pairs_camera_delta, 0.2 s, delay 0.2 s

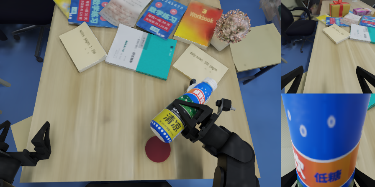R 95 39 441, -74 -60 32, 7 41 91, 65. L -294 84 428, 0 -73 69, 100 2 2, 99. Camera 621, 2 -33 -94

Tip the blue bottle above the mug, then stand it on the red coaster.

R: position x=-1 y=-1 z=-3 rotation rx=+0.7 ry=-0.3 rz=+0.6 grip=-41
